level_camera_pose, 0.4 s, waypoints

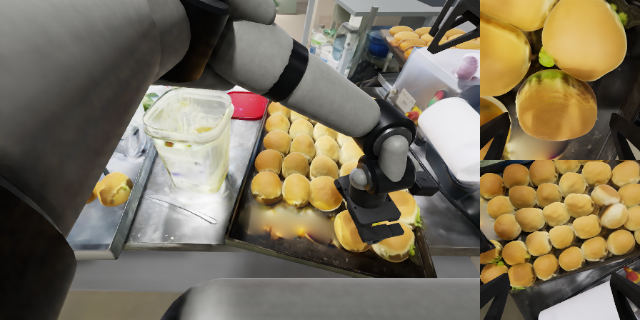R 356 153 458, -36 91 21, 50 0 86, 89. L 245 428 248, 26 97 1, 9 -2 -100, 88. Base. Camera 500, 0 71 70, 100 0 0
R589538364464591521550500586089 L561607312526597501509498400088 B500500500

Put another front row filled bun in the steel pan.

R589538364464591522550499586089 L561615312525597501510498400078
